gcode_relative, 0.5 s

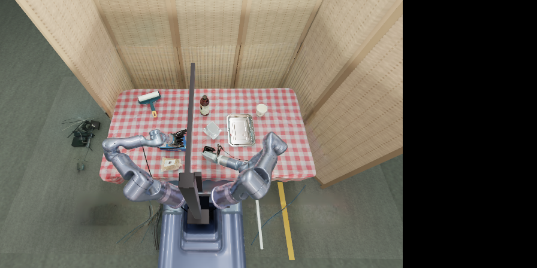R 341 -75 93, 77 -25 -59, 0 92 -39, 65, tips -21 86 127, -31 141 142, -36 76 94, -43 81 71, -59 82 62. L 415 94 148, 72 -69 -7, 18 29 -94, 47, tips 7 90 121, 24 129 140, 28 70 89, 39 77 69, 54 78 61. Camera -191 -40 1309, 45 3 -89, 2 -100 -2

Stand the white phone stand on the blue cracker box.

T1 G91 G1 X-46.3 Y-12.6 Z2.7 A30.1 B19.1 C2.7 S87.2
T1 M100 (thumb) -1.2 -5.8 4.5
T1 M100 (index) 1.3 7.9 -0.6
T2 G91 G1 X17.4 Y-110.9 Z-49.3 A-0.1 B-0.4 C0.9 S43.7
